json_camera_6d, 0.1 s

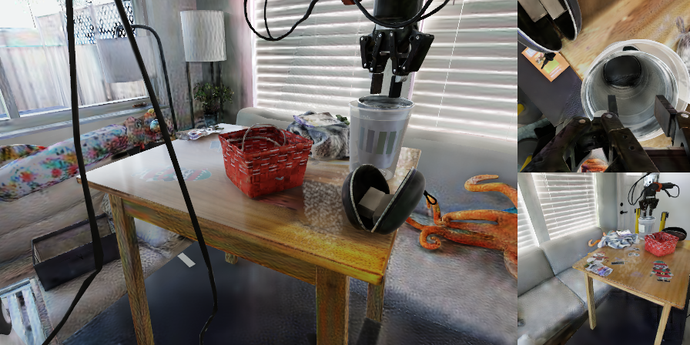R 228 -150 552, 0 92 39, -42 -35 84, 41. Camera 248, -2 -92 -39
{"arm": {"position": [0.228, -0.150, 0.552], "rotation": [-0.909, 0.166, -0.381, -0.416, -0.352, 0.839], "gripper": 0.041}}

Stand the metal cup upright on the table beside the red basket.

{"arm": {"position": [0.227, -0.137, 0.555], "rotation": [-0.912, 0.179, -0.370, -0.411, -0.351, 0.841], "gripper": 0.041}}
